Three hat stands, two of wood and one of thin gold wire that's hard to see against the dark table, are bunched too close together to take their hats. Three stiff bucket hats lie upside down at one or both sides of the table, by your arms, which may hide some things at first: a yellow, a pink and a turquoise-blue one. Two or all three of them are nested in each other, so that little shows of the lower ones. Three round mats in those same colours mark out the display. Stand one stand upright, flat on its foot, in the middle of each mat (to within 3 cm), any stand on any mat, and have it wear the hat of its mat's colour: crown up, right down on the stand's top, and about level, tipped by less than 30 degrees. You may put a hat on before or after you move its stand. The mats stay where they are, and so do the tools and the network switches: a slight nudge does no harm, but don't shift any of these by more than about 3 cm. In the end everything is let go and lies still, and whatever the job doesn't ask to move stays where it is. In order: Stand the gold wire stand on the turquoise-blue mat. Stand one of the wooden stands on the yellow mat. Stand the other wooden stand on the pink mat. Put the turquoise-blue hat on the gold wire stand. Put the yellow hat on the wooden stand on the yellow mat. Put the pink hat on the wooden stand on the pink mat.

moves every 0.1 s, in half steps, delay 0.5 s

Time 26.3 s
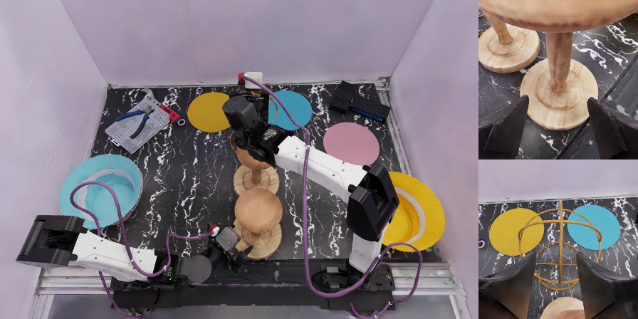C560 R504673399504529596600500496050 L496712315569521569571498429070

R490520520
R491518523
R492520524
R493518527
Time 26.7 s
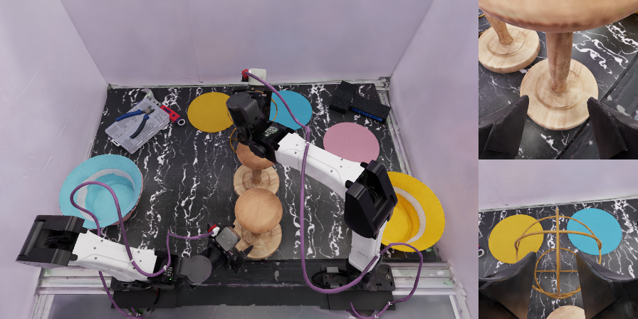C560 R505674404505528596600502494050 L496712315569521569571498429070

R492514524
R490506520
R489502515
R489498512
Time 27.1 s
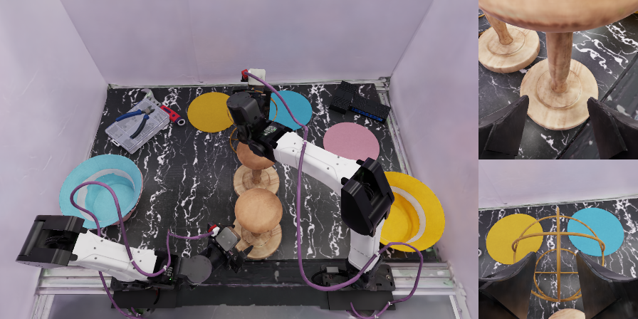C560 R505677406505528596600502495050 L496712315569521569571498429070

R490498510
R490498510
R490498510
R491498509
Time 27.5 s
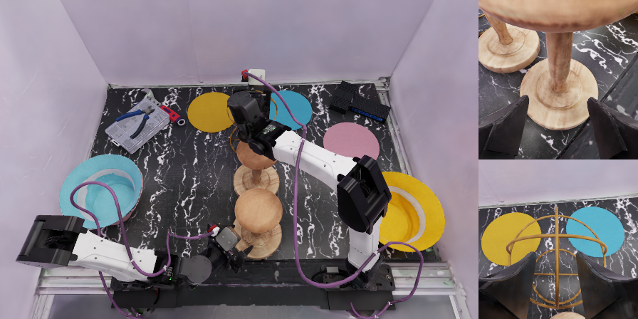C560 R506679408505529595600501495050 L496712315569521569571498429070

R494502505
hold
hold
hold
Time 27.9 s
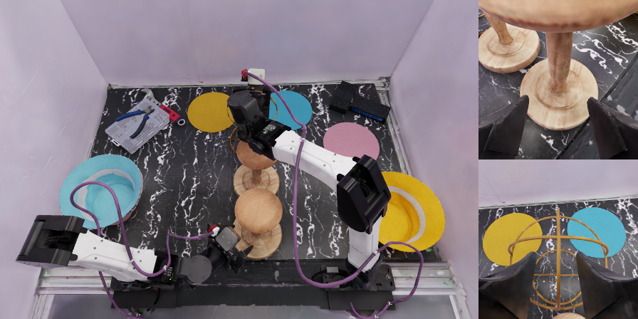C560 R505679408504529596600502495050 L496712315569521569571498429070

hold
hold
R503498500500502500460
R504500498500502500460
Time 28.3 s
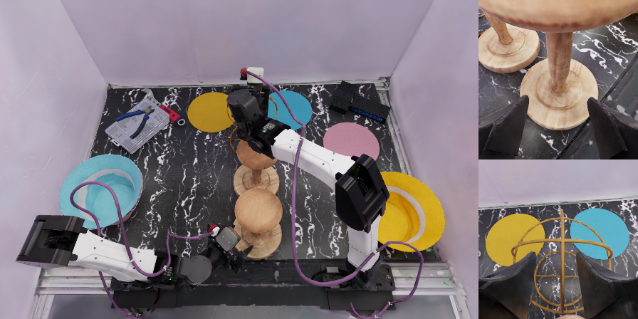C560 R504679409503529596600502496050 L496712315569521569571498429070

R504500498500502500461
R504502498498502499489
R501502496
R501502496
R501480496
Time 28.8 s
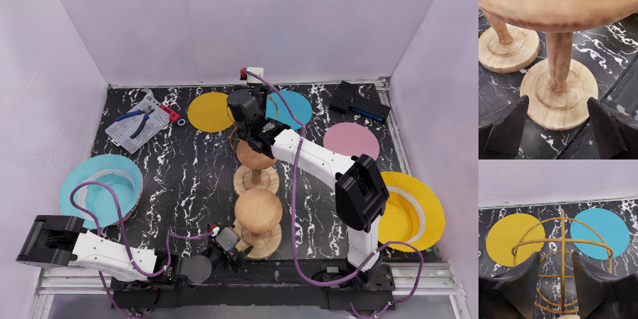C560 R504679409503529596600502496025 L496712315569521569571498429070

R501458496
R504432495
R504408495
R502416497506500505497
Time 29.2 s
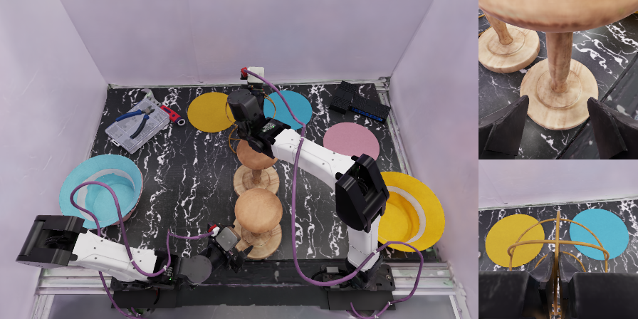C560 R504679410503529596600502496004 L496712315569521569571498429070

R501438496507500508497
R502470497505500504497
R502480494
R500474497505500506497
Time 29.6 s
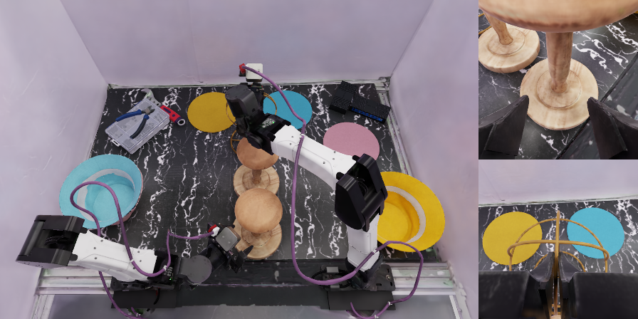C560 R505676409504532595600499496004 L496712315569521569571498429070

R498472499507500508497
R498472499507500508497
R498472499507500508497
R500472500507500508497
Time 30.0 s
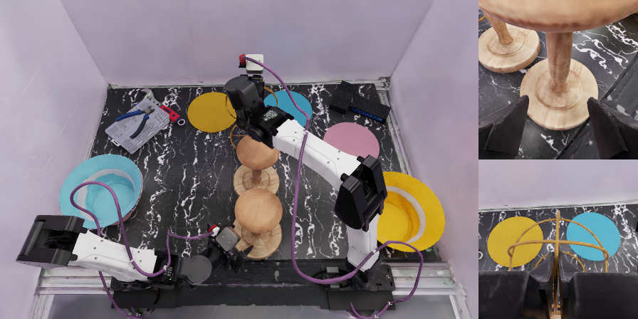C560 R505670409504532595600499496004 L496712315569521569571498429070

R500472500507502508497
R500474500507502508497
R501476498505500506497
R503478500505502504497
R504482498
R502486497
R506492499
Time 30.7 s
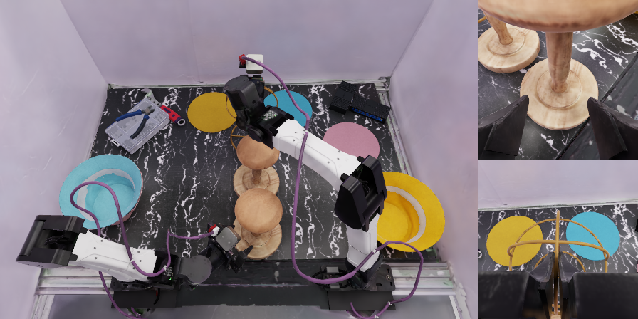C560 R505670409504532595600499496004 L496712315569521569571498429070

R506496499
hold
R503504500
R502506501
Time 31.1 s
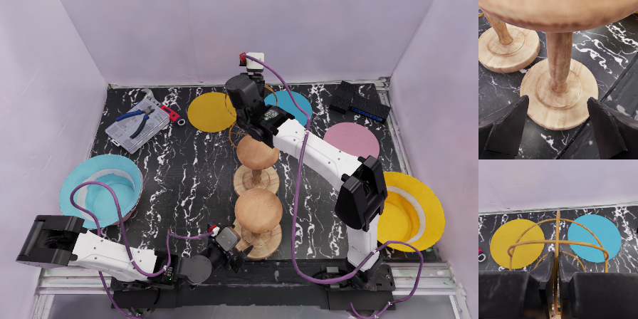C560 R504668409504530595600501496004 L496712315569521569571498429070

R502506501
R502506501
R500506500
R500506500
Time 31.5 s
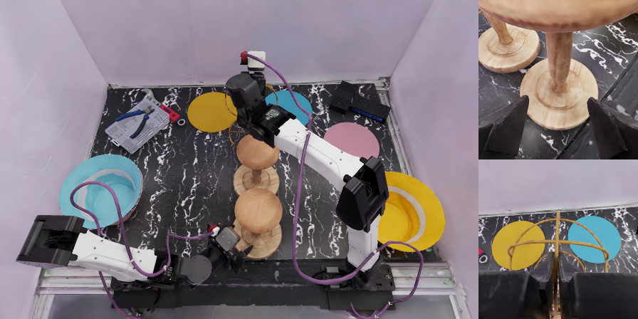C560 R505667409504530595600502496004 L496712315569521569571498429070

R500506500
R500506500
R517504520
R535504540498498499497
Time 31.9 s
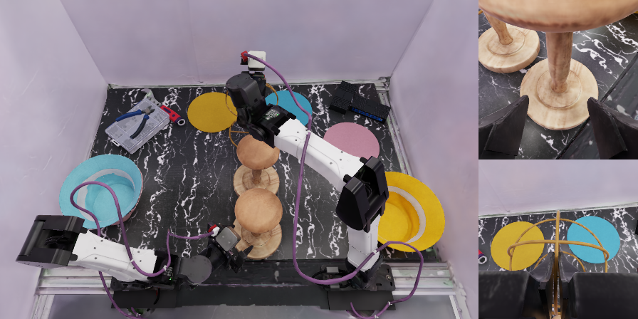C560 R505667409504529596600502495004 L496712315569521569571498429070

R551504559498496499497
R562504575498492499497
R554504572500490497497
R542506568500486497497
R532508568500482497497
R533512574500480497497
R515516558498482499497
R521528563498484496497
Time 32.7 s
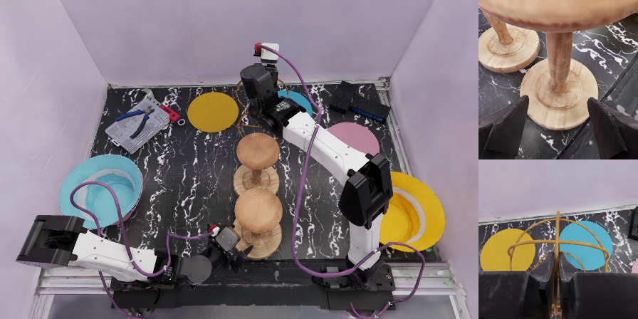C560 R515666417507530595600502492004 L496712315569521569571498429070

R520536561496482495497
R522534565498482496497
R518530560497482498497
R520526554500486497497
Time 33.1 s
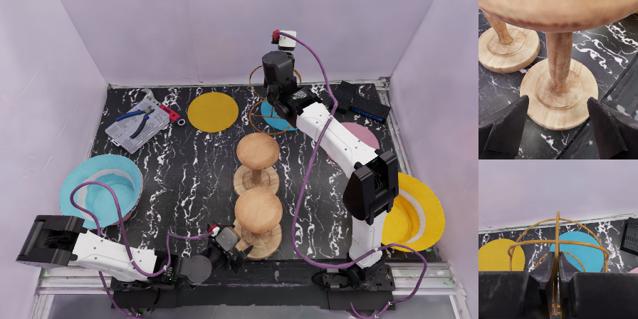C560 R525664426506529596600503493004 L496712315569521569571498429070

R511522545500484497497
R502522538500484497497
R499522536500484497497
R497522535501486498497
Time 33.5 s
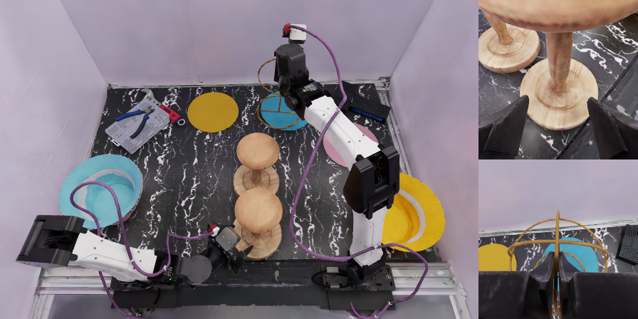C560 R532666433504530595600503495004 L496712315569521569571498429070

R496522532501488498497
R496522532501488498497
R496522532501488498497
R498520533501488498497
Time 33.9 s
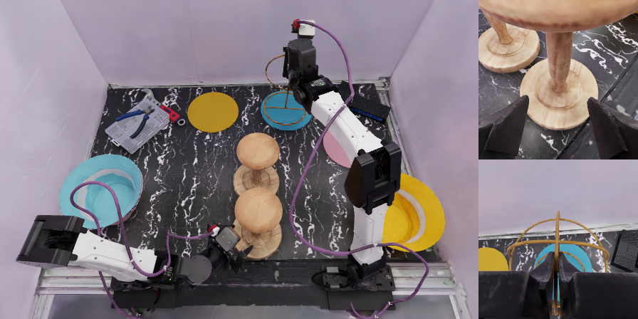C560 R537666438502530595600502497004 L496712315569521569571498429070

R494518528501490498497
R492516524501490498497
R487516521501490498497
R484516518501490498497
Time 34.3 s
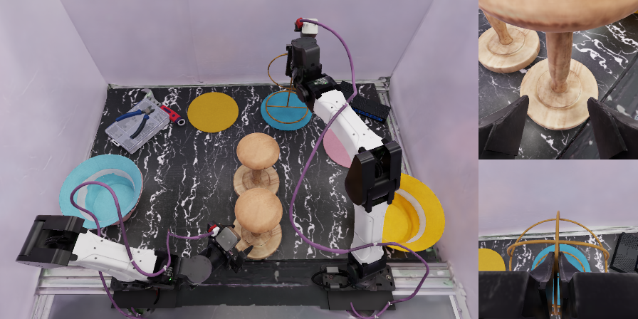C560 R539667440501530595600502499004 L496712315569521569571498429070

R486516519501490498497
R486516519501490498497
R488516516500492500497
R493512510
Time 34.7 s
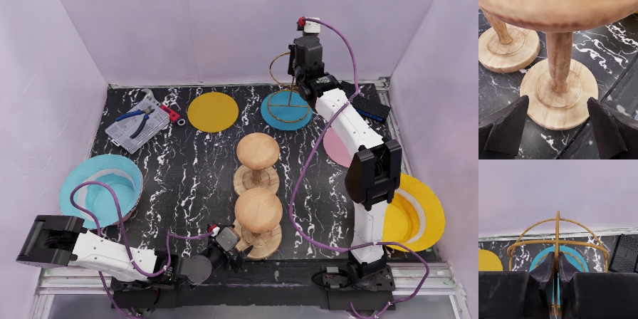C560 R541668441500530595600502499004 L496712315569521569571498429070

R496504505
R499494502
R500490500
R503494500
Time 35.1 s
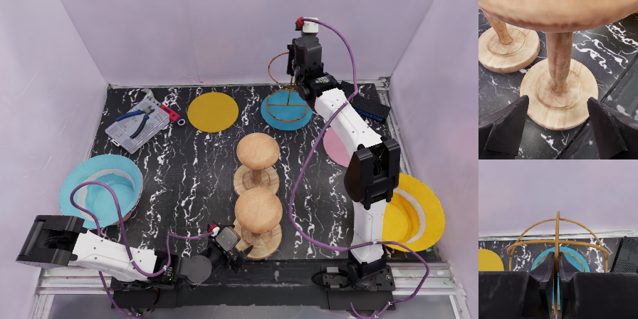C560 R540669443498530595600502502004 L496712315569521569571498429070

hold
R502502497
R502502497
hold
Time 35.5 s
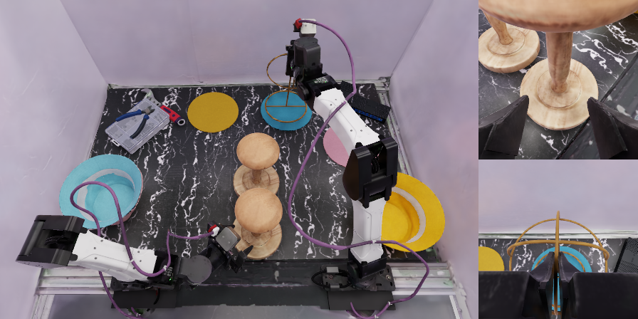C560 R539670444496530595600502504004 L496712315569521569571498429070

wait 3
R506516499
R509526501
R509530501
R510536500
R506532499
R503528500501500498497
R500518497
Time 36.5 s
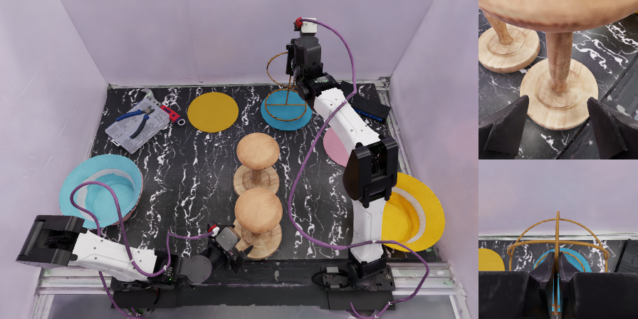C560 R539670444496529596600502504004 L496712315569521569571498429070

R500518497
R500516497
R500520497
R501520496
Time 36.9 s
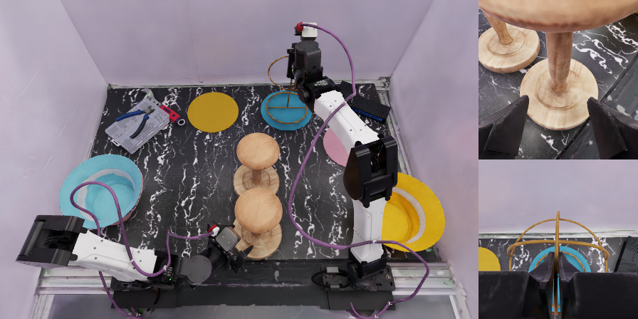C560 R540674444497530595600502503004 L496712315569521569571498429070

R501516496
R501510496
R501508496
R502508494
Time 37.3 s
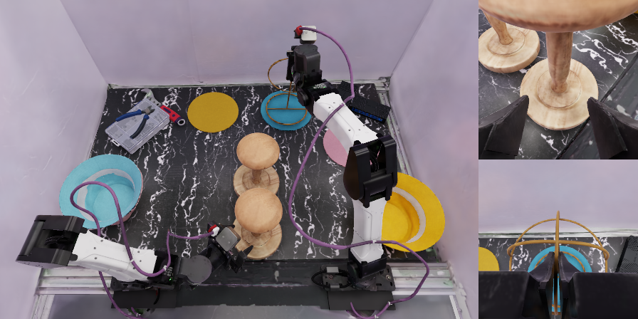C560 R540677445497530595600502503004 L496712315569521569571498429070

R501508496
R502508494
R500508493
R500508493
